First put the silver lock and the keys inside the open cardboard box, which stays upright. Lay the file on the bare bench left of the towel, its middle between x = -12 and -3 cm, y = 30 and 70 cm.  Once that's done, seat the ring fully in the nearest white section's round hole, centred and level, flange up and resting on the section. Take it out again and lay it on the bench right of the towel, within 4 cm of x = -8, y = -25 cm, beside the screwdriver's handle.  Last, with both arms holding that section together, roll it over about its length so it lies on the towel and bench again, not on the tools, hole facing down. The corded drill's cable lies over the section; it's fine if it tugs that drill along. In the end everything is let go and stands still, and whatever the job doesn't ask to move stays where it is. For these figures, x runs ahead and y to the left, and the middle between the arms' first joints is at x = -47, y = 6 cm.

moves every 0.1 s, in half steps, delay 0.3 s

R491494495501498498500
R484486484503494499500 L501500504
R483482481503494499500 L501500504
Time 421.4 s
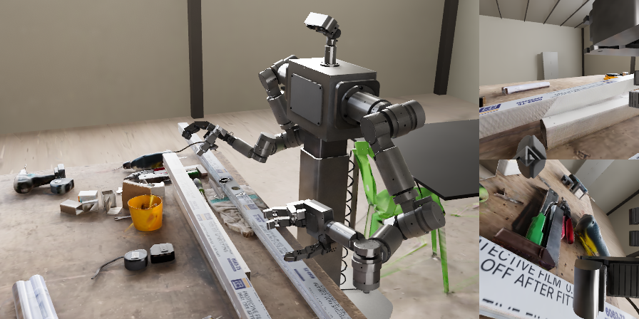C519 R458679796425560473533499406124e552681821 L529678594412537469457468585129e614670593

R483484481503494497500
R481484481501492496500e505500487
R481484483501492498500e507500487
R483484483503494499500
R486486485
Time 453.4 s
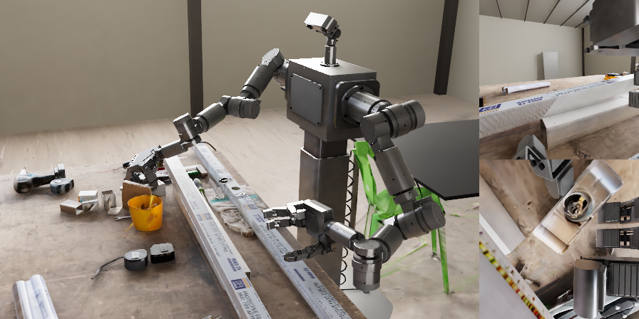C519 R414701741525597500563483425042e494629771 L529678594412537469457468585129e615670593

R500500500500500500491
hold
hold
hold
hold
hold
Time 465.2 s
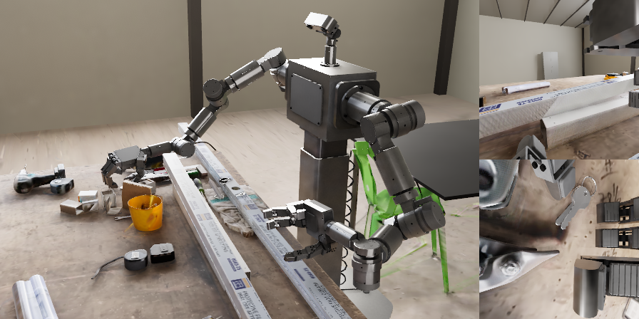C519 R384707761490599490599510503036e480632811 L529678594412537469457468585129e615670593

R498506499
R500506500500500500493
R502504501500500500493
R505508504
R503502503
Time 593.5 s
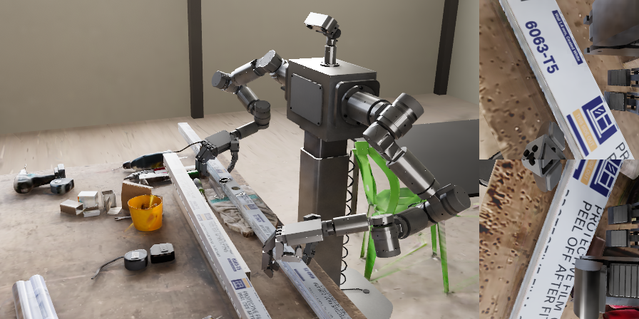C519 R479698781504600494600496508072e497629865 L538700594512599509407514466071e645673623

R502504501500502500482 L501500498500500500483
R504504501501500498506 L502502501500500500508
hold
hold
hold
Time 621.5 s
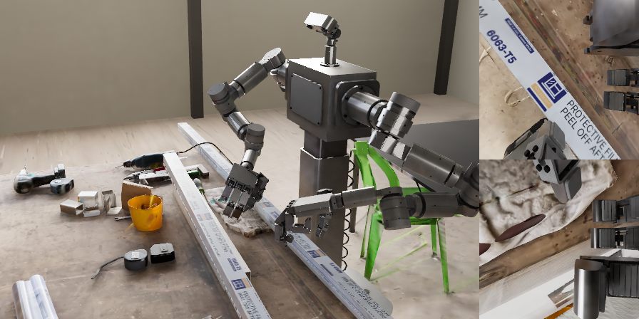C519 R499697675483598496561514578024e489636789 L549687612519598506404520481070e664654604

R495498509500494500505 L488500515498508499500
R495496513501490498505 L486502521499510497500
R493496514503488499500 L484502522499510496500
R493496514502490501500 L484500522499510497500
R493496514500490500500 L482500521497512497500
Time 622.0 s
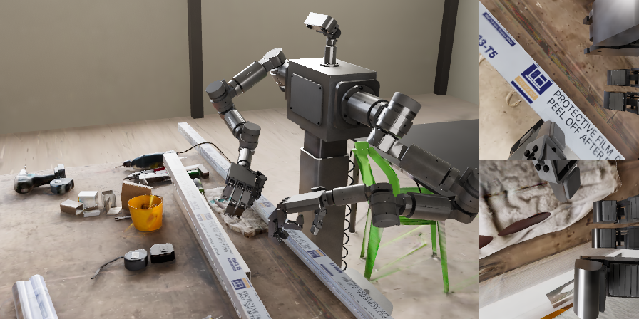C519 R499697678484599495554513583028e487635793 L545688617522597503403522489070e658655596

R495498515501488498500 L484500522498512495500
R494498511500492500500 L487500512498508499500
R492498516500494500505 L489500513498506499507
R490498524501494498505 L487500519499508497507
R488498528501492498500 L485500518499510497500
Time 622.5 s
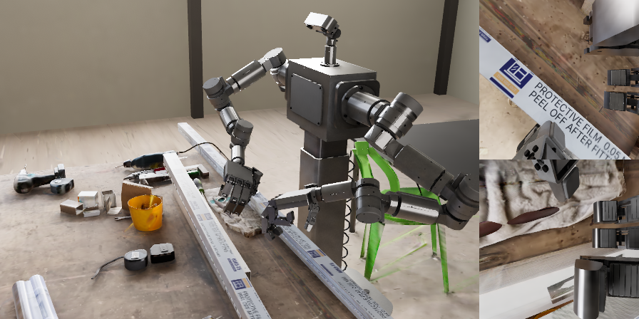C519 R498696681485599494545512588028e484633799 L541688623525597500403525499070e648656588

R489496526500492500500 L487500519499510496500
R486498527500492500500 L485500518499510497500
R488498528500492500500 L483500517499510497500e464510494
R488498528502492501500 L485500520499508497500e463512498
R492498518 L489498513
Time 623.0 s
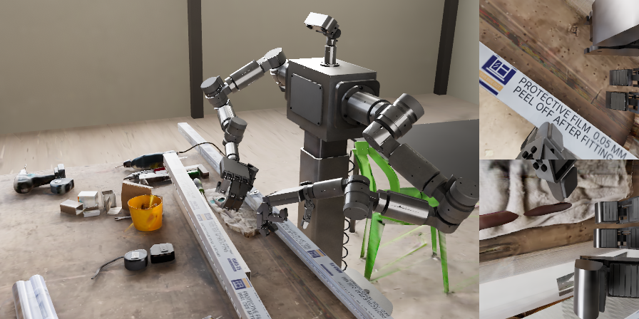C519 R495694687486599493539512591032e483635807 L538688629528596498404528506076e640656583

R492498518501496498506 L490500511498506499505
R492498523501492498506 L488500517499510497505
R488498528500492500500 L485500520499510496500
R488498528500492500500 L485500518499510497500
R488498528501492498500 L485498518499510497500
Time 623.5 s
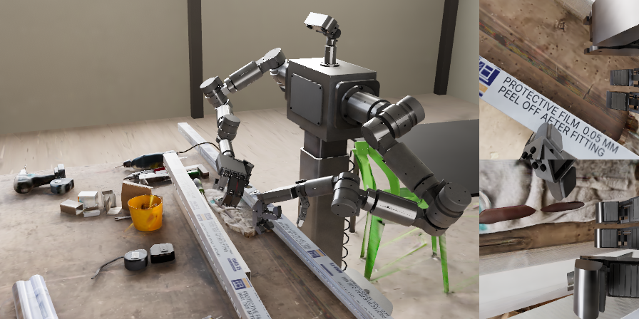C519 R493694693488599493533511594036e483637814 L534688633530595494406530513078e632657581

R488498528501492498500 L485500520499508497500
R490498528501492498500 L485500520499508497500
R493498519e495492513 L489498513501506498500
R492498518501496498505e496490511 L489498513501506498500
R490496524501494498505 L487500519499508497500
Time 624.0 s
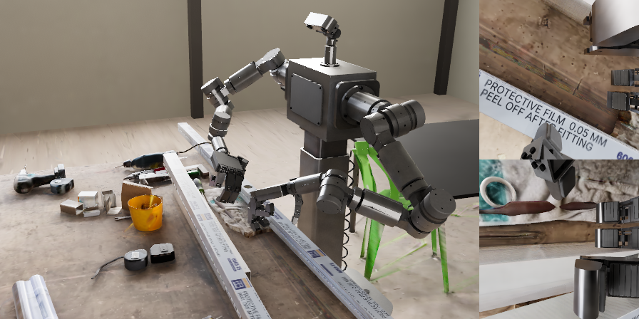C519 R490693700489599492526511596037e484639821 L531688638532594490408533521079e622660582

R489498526500492500500 L485500520499510497500
R489498526500492500500 L485500518499510497500
R491498526501492498500 L486500521499510497500
R488496528501492498500 L485500520499508497500
R488496528501492498500 L485500520501508498500
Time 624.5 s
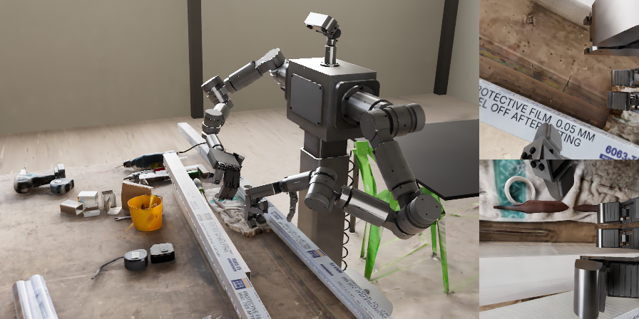C519 R488692706490599492520510597040e483638825 L528688643534593488411536527080e614662584

R492498518 L491498514501506498500
R493498519500496500506 L491498514499506497507
R492496523500492500506 L488500517499508497507
R489496526501492498500 L485500520499510497500
R489496526501492498500 L485500520499510496500
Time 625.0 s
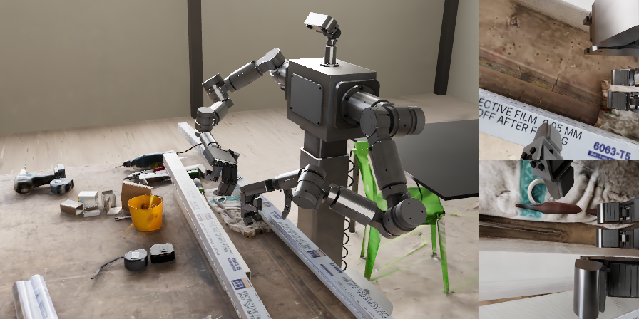C519 R485691712492599491514510599042e483638829 L524688647535593485414538534081e605664587

R488498528500492500500 L485500520499510496500
R489498526500492500500 L486500521499510497500
R489496526503492499500 L486500521501508498500
R493496519 L490498516501506498500
R492496518500494500505 L490500516499506497505
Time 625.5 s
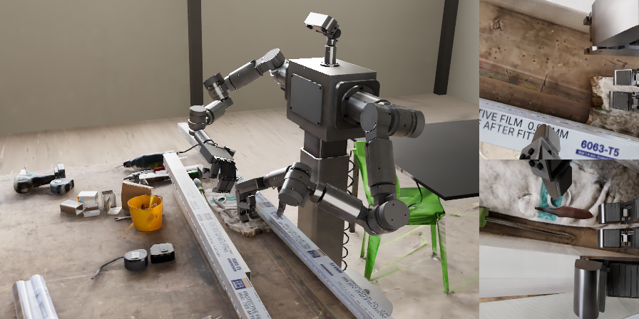C519 R483691719493599491506509599045e483637831 L521689652536591481418541541085e596664591

R490498524500492500505 L488500517499508497505
R489496526501492498500 L485500520499510497500
R489496526501492498500 L485500520499510497500
R490496524500492500500 L486498521501508498500
R491496525500494500500 L487500519501508498500
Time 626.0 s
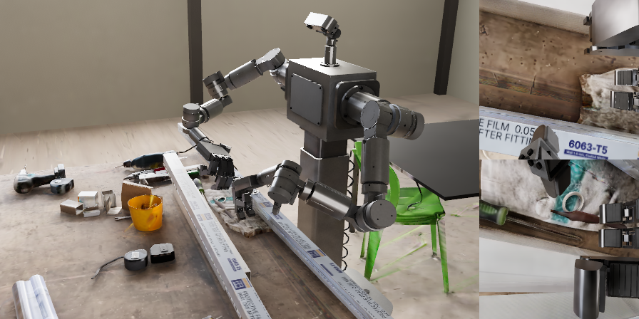C519 R481690725495600492500508600049e483635832 L518689657537590478422543546088e589664595

R492498523501494498500 L488500517499508497500
R491498520501494498500 L490500516499508496500
R495498509 L490500516499506497505
L491500514501506498505
L492500512501506498500
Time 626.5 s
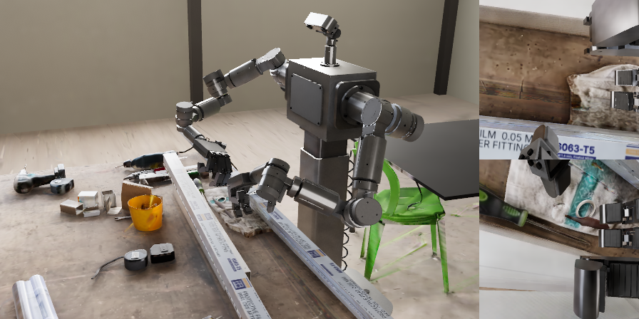C519 R478690731496600492493507600049e482634832 L514689662537589475427545552088e581663599

L492500512499506497500
L492498512
L492498510500504500500
L495500509501504498500
L495500507499504497500
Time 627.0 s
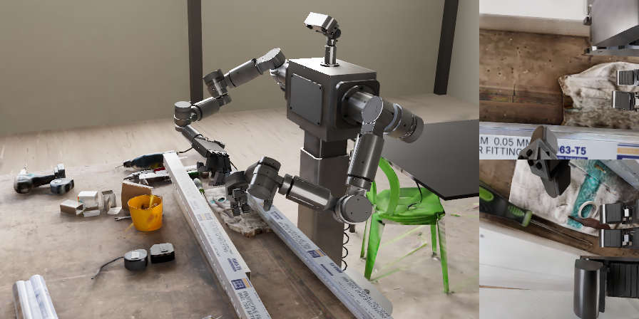C519 R478690732497600492493507599049e482634832 L512689665538588473431547555092e576662603

L495500507
L495500507500502500500e493502514
L496500505500504500500
L498500506
L498500506
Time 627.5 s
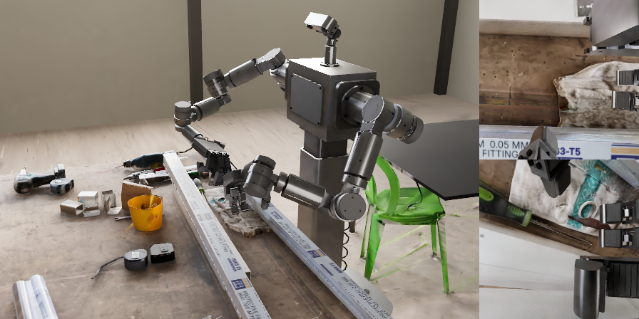C519 R478690732496600492493507599049e482634832 L510689667538588471433548557092e573661605

L496500505501502498500
L497500503
L499500504
L499500504500502500500
L497500503
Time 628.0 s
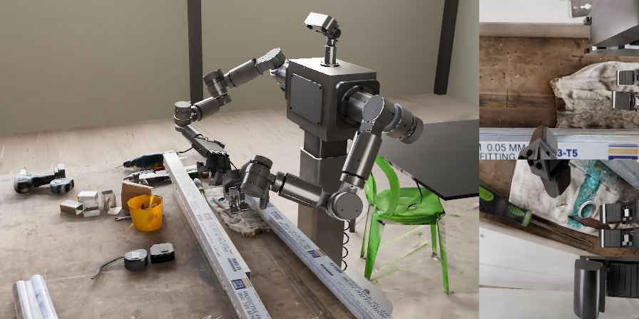C519 R478690732496600492493507599049e482634832 L509689668538588470435548558092e571660607

L496500505500502500500
L496500505
L499500504499502497500
L499500504
L497500503
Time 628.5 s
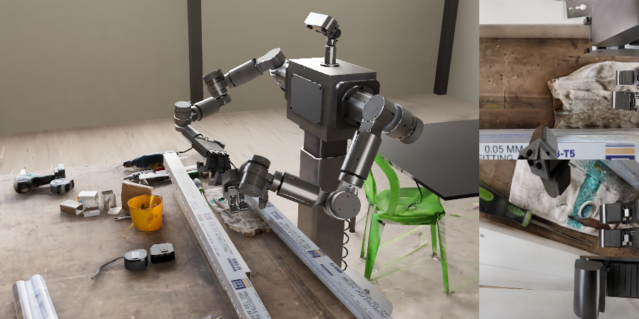C519 R478690732496600492493507599049e482634832 L509689670537588470435548560092e570660608

hold
hold
hold
hold
R505504510508506496511
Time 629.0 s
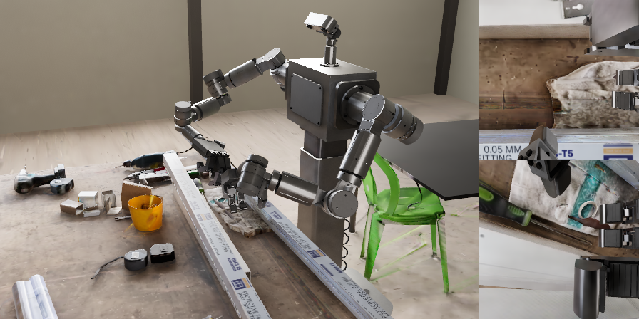C519 R478690732496600492493507599049e482633832 L508689670538587469437549560092e569659609

R510508520516514491511
R506508519515512493506
R506508519515512495512
R509508522518516491512
R506506519515512493506
R506506519515512495512
R509510522520514492511
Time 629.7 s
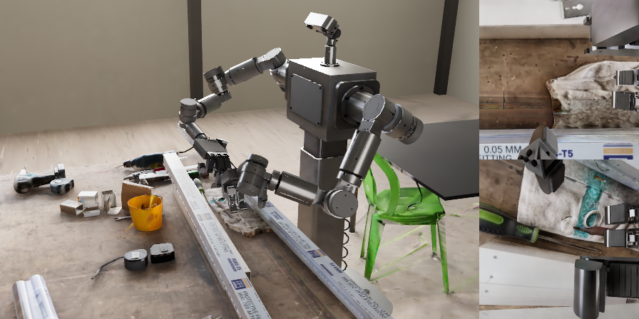C519 R480690736504600504503495600067e482630837 L508689670538587469437549560092e569659609

R506508519515512493506
R506506519515512495512
R509508522518514491512
R504508518515512495506
R502514511510508497500
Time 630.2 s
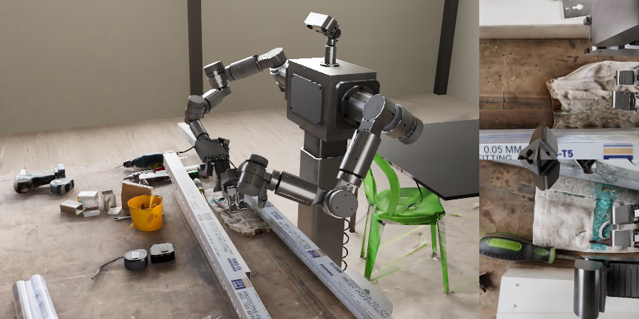C519 R482693741513597519514480597083e482625842 L508689670538587469437549560092e569659609

R502520507507504498500
R501522503
R502522501
R494514498
R487504495
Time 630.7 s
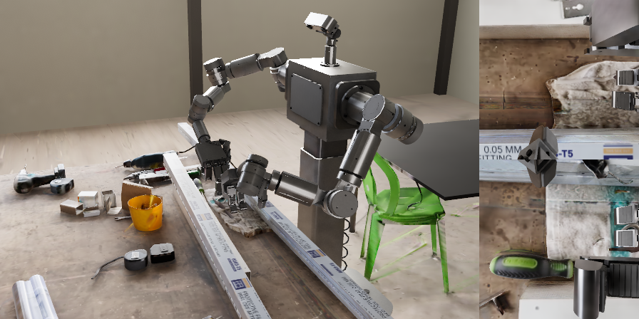C519 R483696745518594527521469593090e481622843 L508689670538587469437549560092e569659609

R483500494
R483500494
R492488497
R500476500
R501474503
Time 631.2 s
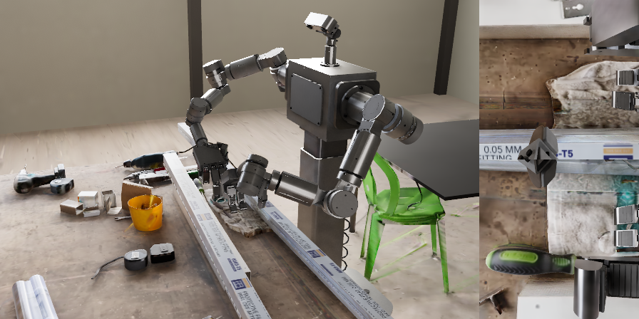C519 R480699744518594528521468592090e481624841 L508689670538587469437549560092e569659609

R501476504
R503476503
R503474503
R501472503
R501476503
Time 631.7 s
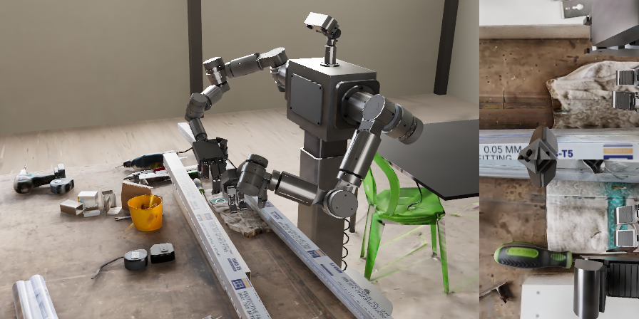C519 R480693744518594528520469593090e480621842 L508689670538587469437549560092e569659609

R499488502
hold
hold
hold
L500508500
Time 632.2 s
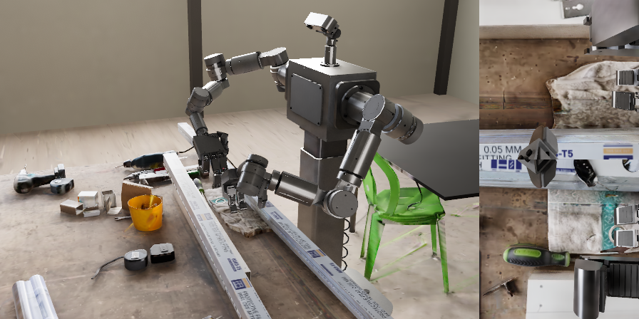C519 R481688744518594528520469593090e480618843 L508689670538587469437549560092e569659609

L498514499
L498514499
L498512499
L500508500
L500508500
L498510499
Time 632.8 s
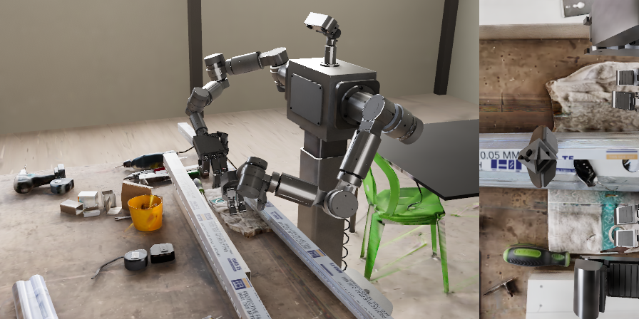C519 R481688744518594528520469593090e480618843 L508691670538587469437549560092e569660609

L498510499
L500508500
L500506500
L498506499
L498506499
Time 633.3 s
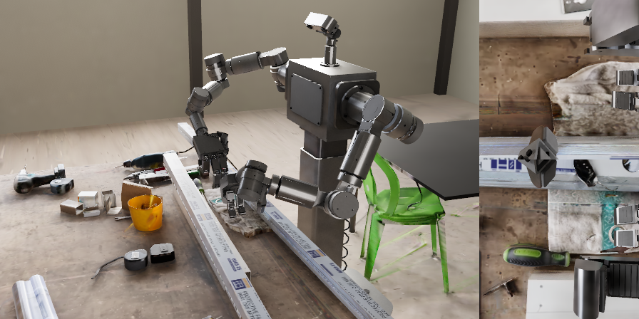C519 R481688744518594528520469593090e480618843 L507694670538587469437549560092e570660610

L500506500
L500504500
L500504500
L500504500
L500504500
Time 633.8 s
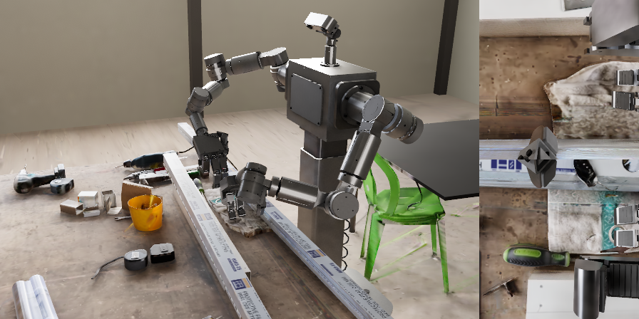C519 R481688744518594528520469593090e480618843 L507695670538587469437549560092e570661610

L500506500
L500506500
L500504500
L500504500
L500506500
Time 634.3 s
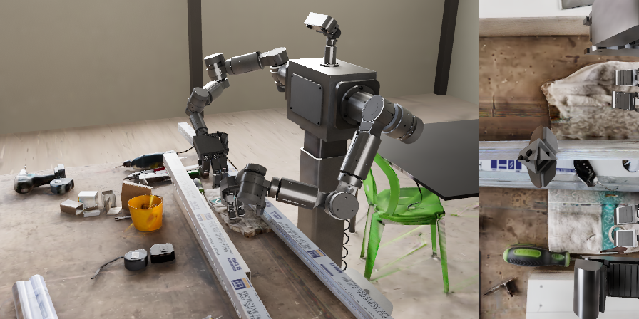C519 R481688744518594528520469593090e480618843 L507696670537587469436548560091e570661610

L501506498
L501506498
L501506498
L501504498
L501504498
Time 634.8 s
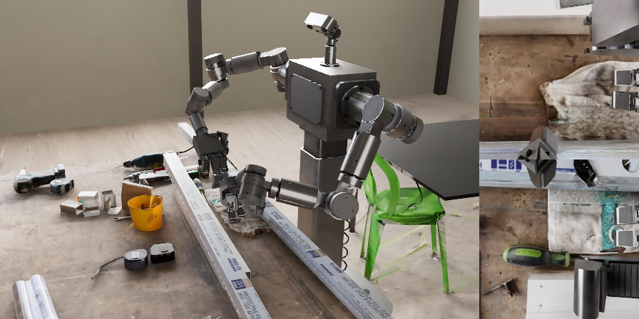C519 R481688744518594528520469593090e480618843 L507696671537588470436548560090e571661610

L501504498
L501504498
L499504497
L501504498
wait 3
L499502497
hold
L501504498
L501504496
L504502489
L506502483
L506504483
L505504485
L506504483
L506504483
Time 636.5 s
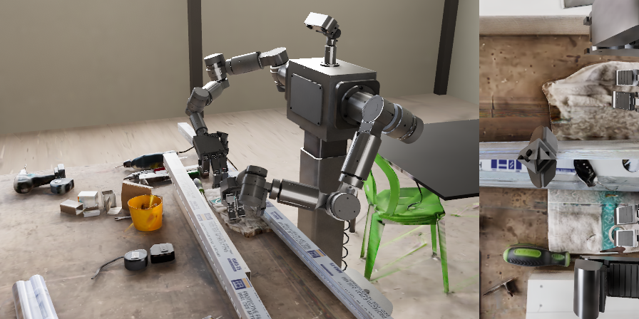C519 R481688744518594528520469593090e480618844 L507696670537588471436547561092e571661609

L505504487
L505506487
L505506487
L506506489
L504506489
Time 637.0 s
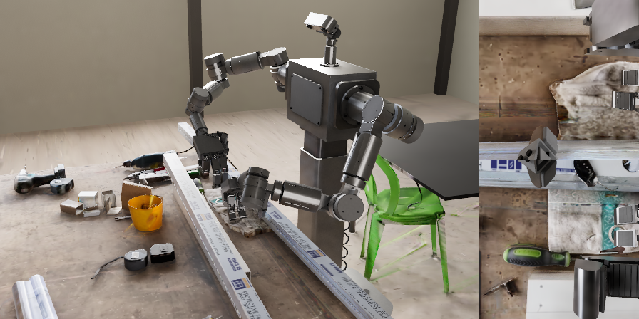C519 R481688744518594528520469593090e480618844 L508696667537588471436547561095e573661607

L504504489
L505504491
L503506492
L503506492
L505504491
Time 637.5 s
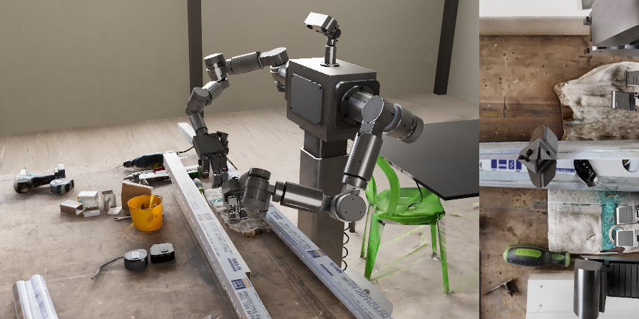C519 R481688744518594528520469593090e480618844 L509696665537588471436547561096e574662606

L505504491
L503506492
L503506492
L505504491
L505504491
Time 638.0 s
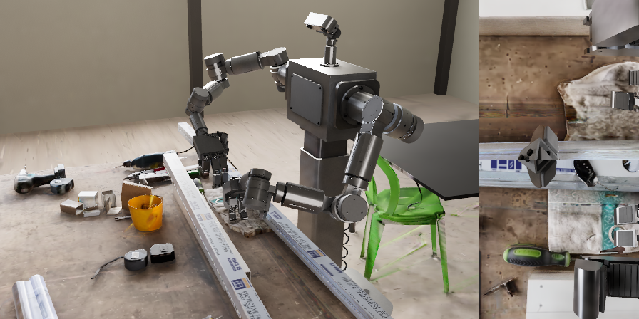C519 R481688744518594528520469593090e480618844 L509696663537588471436547561097e574662605

L503504492
L503506492
L505506493
L505504493
L502504494
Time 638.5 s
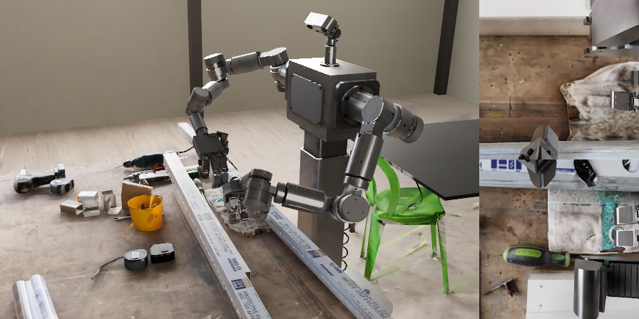C519 R481688744518594528520469593091e480618844 L510696662536588471436547561097e575662605

L501506496
L503504497
L503504497
L501504496
L501504496
L503506497
L503506497
L501504496
L501504496
L503504497
L503504497
L501506496
L501504496
L503500497
L504500495
L502500494
L501500496
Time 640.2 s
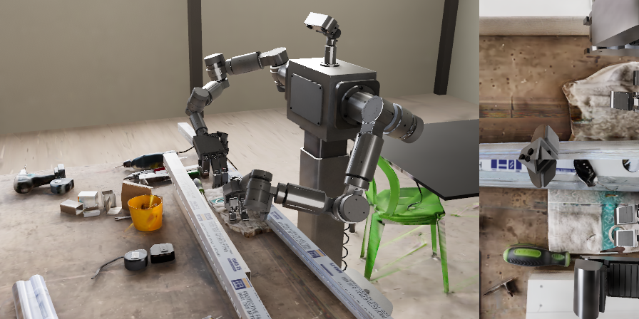C519 R481688744518594528520469593091e480618844 L510696661536588471436547561097e575662604

L503498497
L503500497
L501502496
hold
hold
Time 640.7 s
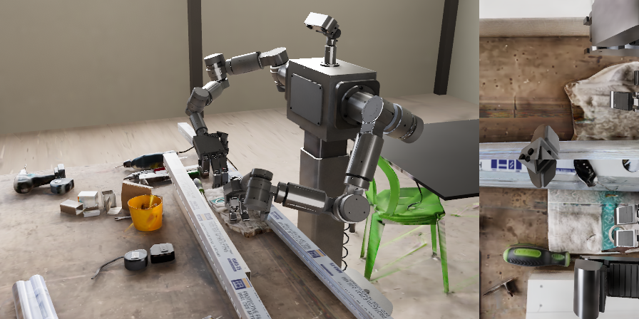C519 R481688744518594528520469593091e480618844 L510695661536588470436547561097e575661603

hold
L505502487
L509502475
L510502472
L511502474
L508502484
L505502485
L507502481
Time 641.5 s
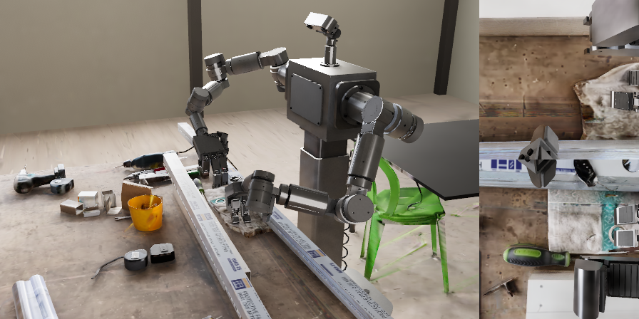C519 R481688744518594528520469593091e480618844 L512695656537588470436547560096e576661601

L507502479
L506502483
L506502483
L507502486
L507502487
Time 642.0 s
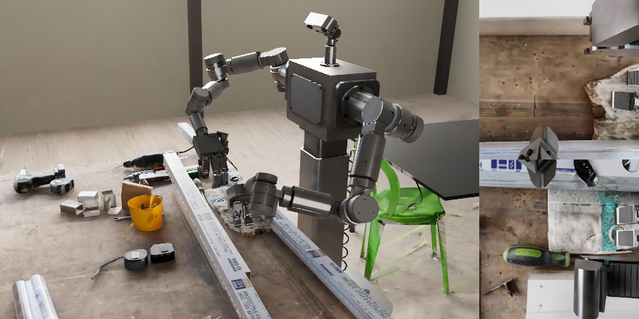C519 R481688744518594528520469593091e480618844 L513695652537588470436548560096e578661598

L505502487
L504502489
L504502489
L506502489
L505502491
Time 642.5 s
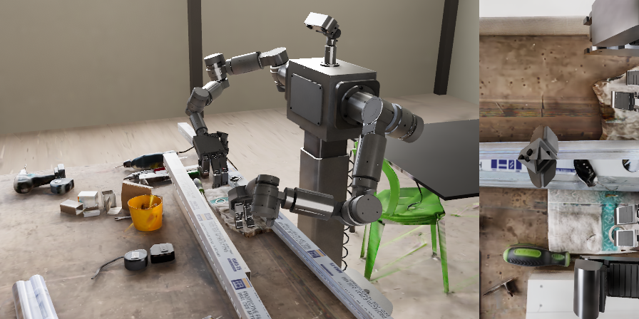C519 R481688744518594528520469593091e480618844 L514695649537588470436548560096e580661596

L503502492
L502502494
L503502492
L503500492
L502502494
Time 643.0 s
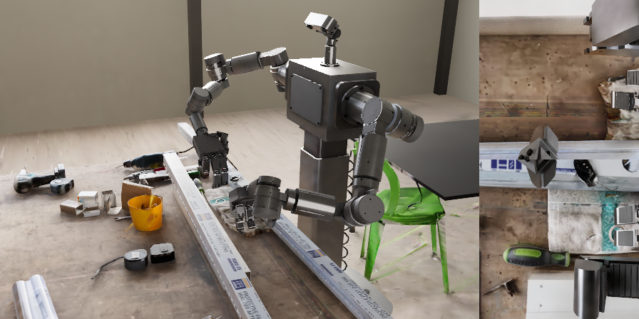C519 R481688744518594528520469593091e480618844 L515695647537588470436548560096e581660595

L502502494
L504502495
L505502493
L503502492
L502502494
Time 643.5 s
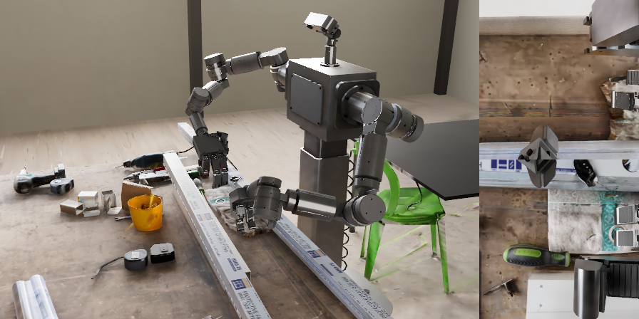C519 R481688744518594528520469593091e480618844 L515695645537588470436548560096e581660595

L502502494
L502500494
L504500495
L502502494
L501502496
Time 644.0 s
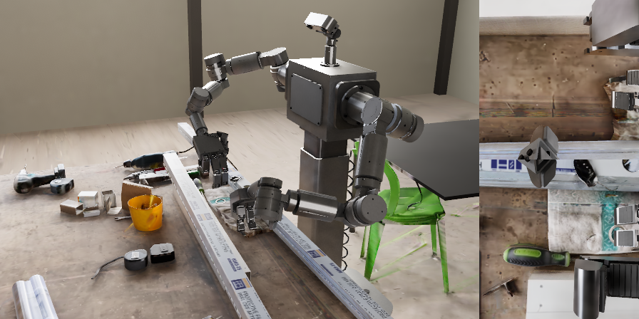C519 R481688744518594528520469593091e480618844 L516695644537588470436548560096e581660594

hold
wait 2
L504504495
L504504489
L507504481
L509504474
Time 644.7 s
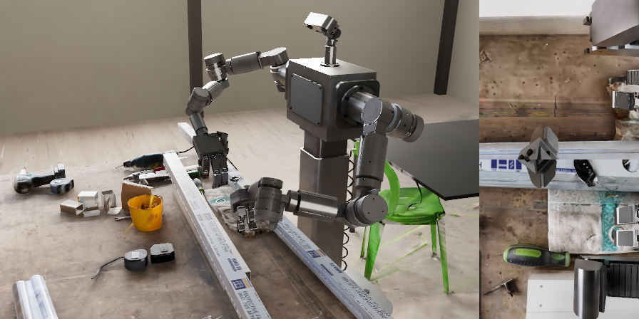C519 R481688744518594528520469593091e480618844 L516695643537588470436548560096e582660593

L507504479
L507504479
L509504475
L508504482
L508504482
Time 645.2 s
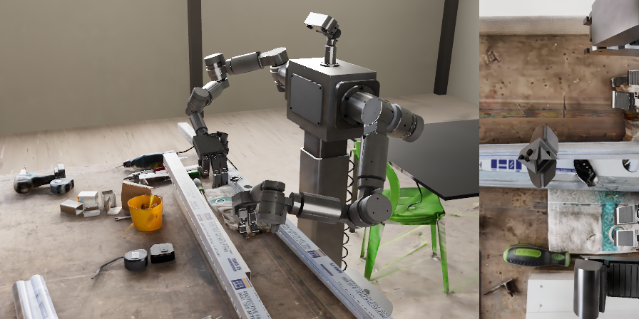C519 R481688744518594528520469593091e480618844 L517695639537588470436547560096e584660591

L509504475
L507502479
L507502481
L507502481
L507502481
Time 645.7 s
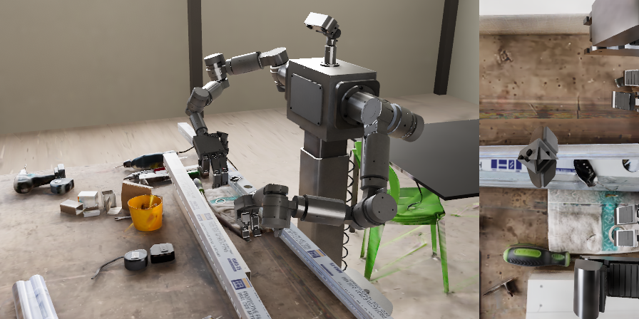C519 R481688744518594528520469593091e480618844 L519696633537588470436548560095e586659589

L506502483
L505502485
L505500487
L504500489
L504500489
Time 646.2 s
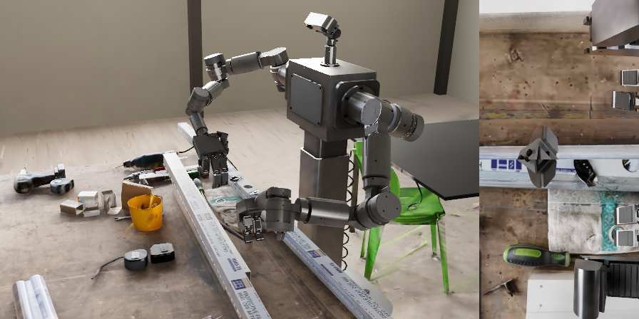C519 R481688744518594528520469593091e480618844 L521697629537587469436549560094e587658587

L503500491
L503500492
L503500492
L503500492
L502500494
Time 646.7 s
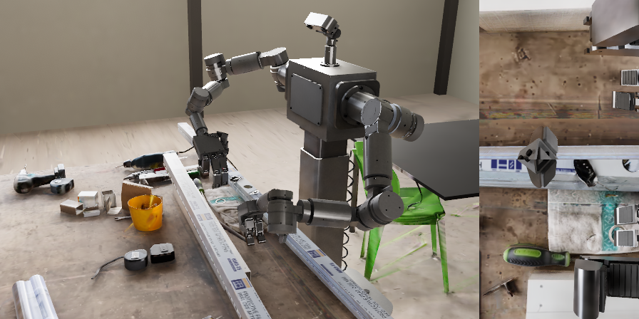C519 R481688744518594528520469593091e480618844 L522697626538587469437549560094e588657585

L502500494
L502500494
L501500496
L501500496
L502500494
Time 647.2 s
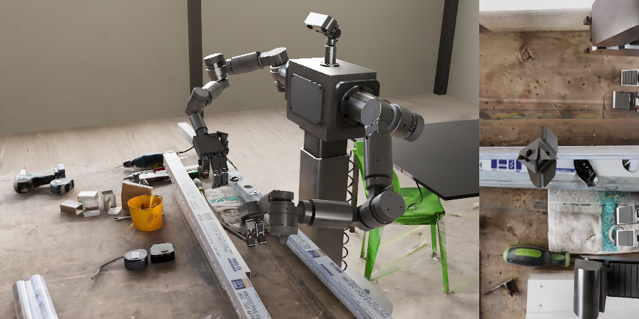C519 R481688744518594528520469593091e480618844 L523697624538587469437549560094e589657585

L502500494
L501500496
L501500496
L501500496
L502500494
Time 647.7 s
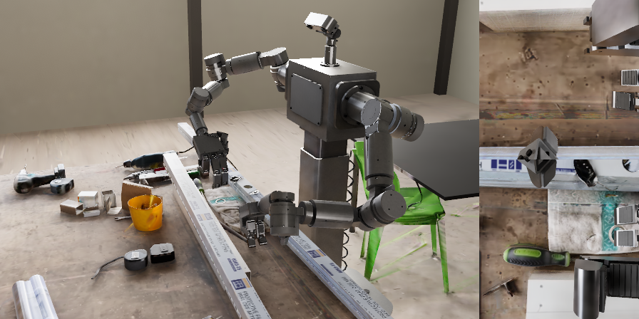C519 R481688744518594528520469593091e480618844 L523697623538587469437549560094e589657584

L502500494
L501500496
hold
hold
hold
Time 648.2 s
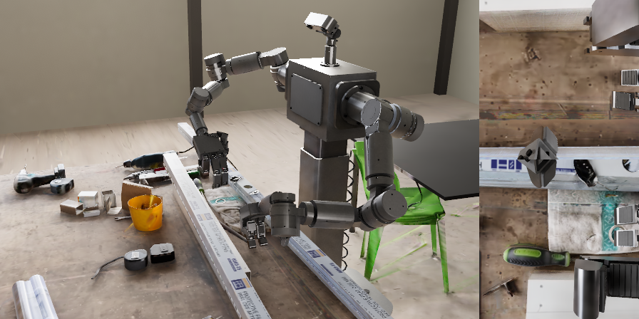C519 R481688744518594528520469593091e480618844 L523697622538587469437549560094e590657584

hold
L498490506
L496480511
L495478515
L495480513
L492488516
L490494524502500501500
L489494526504498501500
